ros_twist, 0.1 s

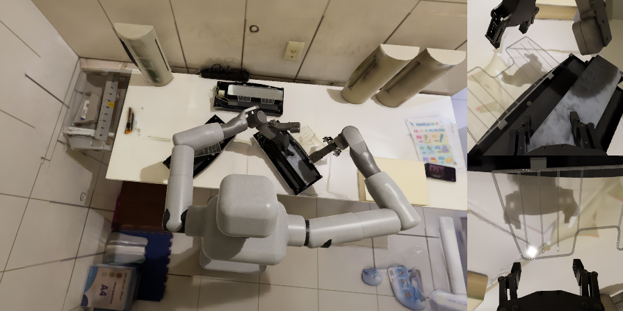R 422 -409 79, 22 -14 -97, 77 64 8, 71. L 385 -218 102, -25 -78 -57, -96 14 23, 55. Camera -12 48 1175, 30 1 -95, 10 -100 2

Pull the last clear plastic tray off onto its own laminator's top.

right_twist: {linear: {x: -0.018, y: 0.033, z: -0.010}, angular: {x: 0.02, y: -0.01, z: -0.01}}
right_gripper: {position: 0.072}
left_twist: {linear: {x: -0.009, y: 0.008, z: 0.000}, angular: {x: 0.00, y: 0.00, z: 0.00}}
left_gripper: {position: 0.054}
